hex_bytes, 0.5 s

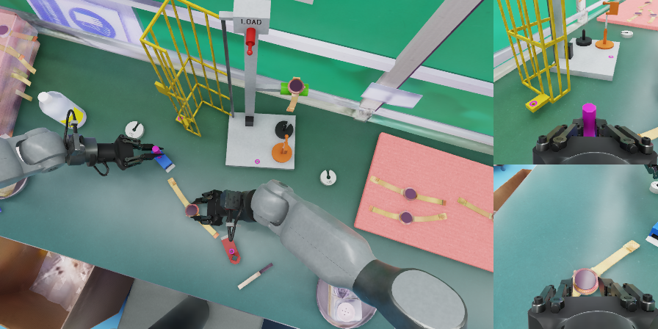R -150 979 105, -69 72 1, 3 1 100, 37. L -243 935 265, 82 54 17, 20 0 -98, 17. Camera 997, 0 97 24, 100 0 0

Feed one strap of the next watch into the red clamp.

7A88647B8800800800FFF800800800800800800FFF
